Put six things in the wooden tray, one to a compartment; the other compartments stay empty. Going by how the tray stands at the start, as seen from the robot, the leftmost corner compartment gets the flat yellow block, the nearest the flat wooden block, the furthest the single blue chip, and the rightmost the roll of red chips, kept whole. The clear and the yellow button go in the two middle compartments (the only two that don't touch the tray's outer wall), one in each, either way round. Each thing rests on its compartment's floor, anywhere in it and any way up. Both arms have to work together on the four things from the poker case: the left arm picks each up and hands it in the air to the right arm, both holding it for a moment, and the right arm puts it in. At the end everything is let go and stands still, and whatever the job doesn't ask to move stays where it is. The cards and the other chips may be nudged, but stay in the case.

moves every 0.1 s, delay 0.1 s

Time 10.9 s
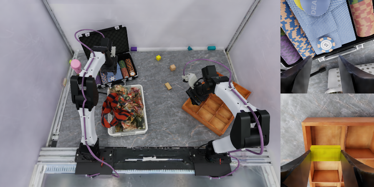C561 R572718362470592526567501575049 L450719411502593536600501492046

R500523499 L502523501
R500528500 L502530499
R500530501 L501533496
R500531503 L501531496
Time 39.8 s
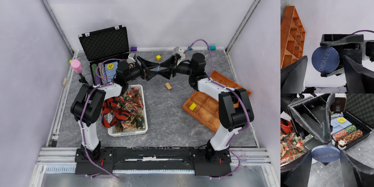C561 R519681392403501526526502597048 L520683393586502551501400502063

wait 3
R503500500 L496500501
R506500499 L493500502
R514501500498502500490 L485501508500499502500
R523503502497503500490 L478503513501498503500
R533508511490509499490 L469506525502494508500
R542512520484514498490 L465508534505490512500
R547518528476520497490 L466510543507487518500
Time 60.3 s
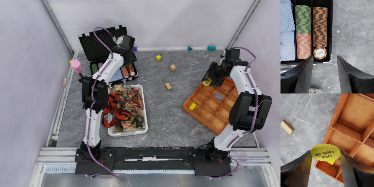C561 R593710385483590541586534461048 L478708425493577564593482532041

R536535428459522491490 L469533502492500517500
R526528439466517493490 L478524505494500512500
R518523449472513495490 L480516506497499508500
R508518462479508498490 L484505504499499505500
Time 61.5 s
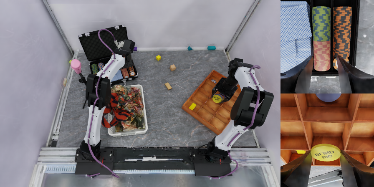C561 R605721363499600502574502433048 L471720426481579558595500530041

R500499498 L497499498
L499499498
L500499498
L500499498
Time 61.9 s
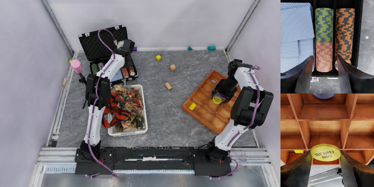C561 R605722362499600499574500432048 L469720426480579558595502531041

hold
hold
L501498500
L501498500
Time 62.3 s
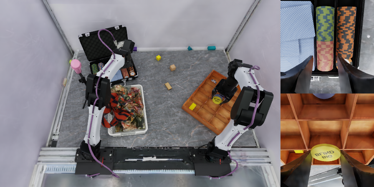C561 R605722362499600499574500432048 L469720425479579557595502531041

L501498500
L501498500
L501498500
L501498501
L501498500
L501498500
L501498500
hold
R500500502 L501502500
R500501502 L501505500
R500506503 L502514500
R500511503 L502522500
R500520504 L502529499
R500527505 L501531498
R500532505 L501527500
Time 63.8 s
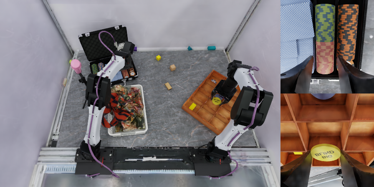C561 R605724361499600499574500432048 L469725425479579557595502531041

R501535505 L501524500
R501533506 L501520501
R501529506 L501520499
R501522507 L501519498
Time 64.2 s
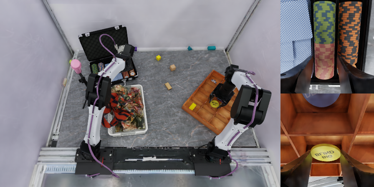C561 R605731360499600499574500432048 L469728425480579558595502531041

R501517506 L501519497
R501513505 L500516497
R500511504 L500515497
R500510502 L500515497
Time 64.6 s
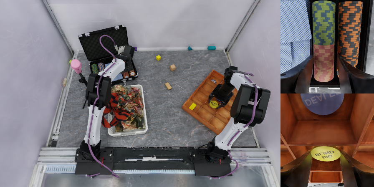C561 R605734361499600501574501432048 L469730426480579559595501531041

R500509501 L500514497
R499509501 L500514497
R499509501 L500513497
R499508501 L500511497
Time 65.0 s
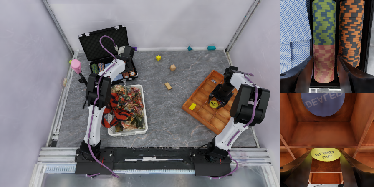C561 R605735362499600501574501432048 L469731425480579558595501531041

R500504501 L500508499
L500506499
L500505499
L500505499
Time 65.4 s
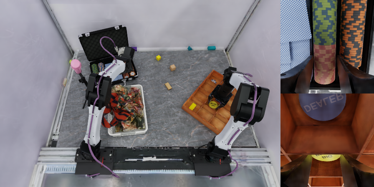C561 R605737362499600500573500432048 L469732425480579558595501531041

L500504499
L500503499
L501502499
L501502499
L500502499
L500502499
hold
L500502499
hold
hold
L500502499
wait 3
R500500500500499500514 L501501499499501500479
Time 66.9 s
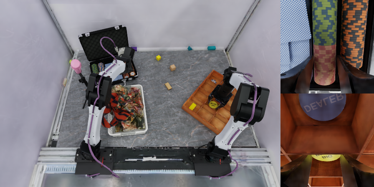C561 R605737362499600500573500432048 L469733425479579558595502531041

R500500500500499500509 L500502499499501500479
R500500500500499500508 L500502499499501500482
L500501499499501500482
L501502499499501500482
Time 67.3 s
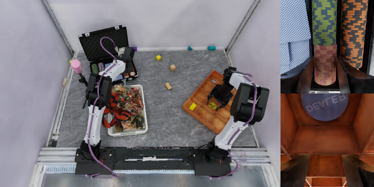C561 R605737362499600500574501432057 L469733425480579558595501531039

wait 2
R500494500 L500497499
R500488500 L500493500
R500474502 L500481500
R499459504501501501500 L500470500
R494449514507502502506 L502454496
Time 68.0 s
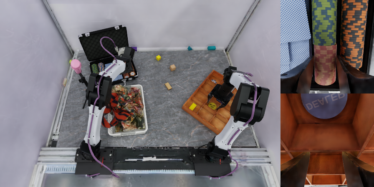C561 R605733363499600499574500432057 L469733425480580557595502531039

R487444521511504505506 L504439492
R474449535518506510505 L511426491506499496490
R462456548523507515500 L516418491510498492490
R452464558527508520500 L531418494514498482490
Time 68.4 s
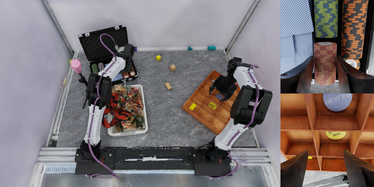C561 R604721370497600510572508431062 L469729422480583552595504530039

R447467566530508523500 L545415499517498473490
R444463572534507526500 L559419504519499464490
R441459575537505529500 L566427510520499458490
R437456569537502532500 L565434514521499454490
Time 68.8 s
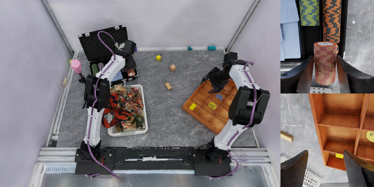C561 R590716384481593531563535431062 L479718420495583556594485531039

R434455561536499534500 L563433518521499452490
R431454548534495536500 L564425515522501450490
R430450541534491536500 L565413514524503448490
R431445528533486536500 L564403508525506446490
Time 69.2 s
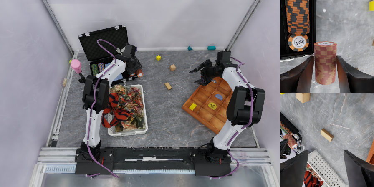C561 R573711399459574553547567443062 L493721419521579558582454533039

R431441518532483536500 L563397501525508445490
R434440503530478535500 L560394491524512446490
R436442490528475534500 L557392482523515446490
R441444475526470532500 L550389469521520447490
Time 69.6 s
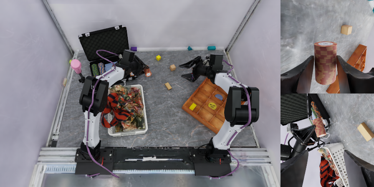C561 R554702404434545560528589465062 L506717416550562561558424529039

R445448463524468529500 L544387459521523448490
R453455456520467524500 L535386452521525452490
R460461452518468520500 L528387448521525456490
R472468458515473515500 L521393455521522464490
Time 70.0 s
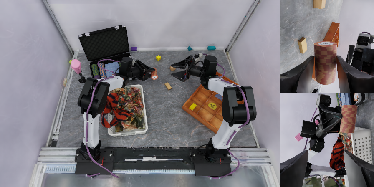C561 R538691396413515547510598485062 L516710406577537552529407523039

R481476464512478511500 L515401461521519470490
R490485475509485507500 L510411474520513478490
R495492482506490504500 L506421482519508483490
R497498487504493502500 L504429487517505487490
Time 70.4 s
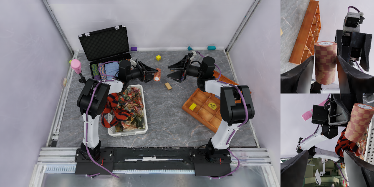C561 R533684389405502532501600495062 L520701398589518542512402517039

R498501490503494501500 L503434489516504489490
R498502491502495501500 L502438490515503490490
R498502492502495501500 L502439491515503490490
R498502493502496500500 L502442492515502491490
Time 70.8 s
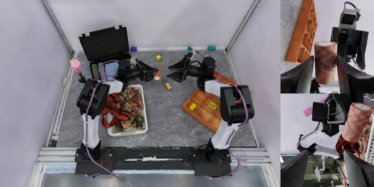C561 R532683387404500529499600497062 L520696396590513541508401514039

R499501495 L501452494513501492490
R499500497 L501468496510500495490
L500485500505500497490
L499499503
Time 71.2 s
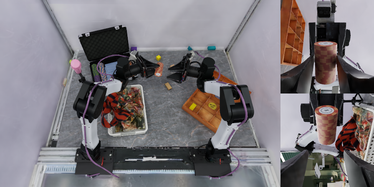C561 R532683386403500526499600497063 L521683394592502539501400502039

L499505504
L499506505
L499506504
L499506504
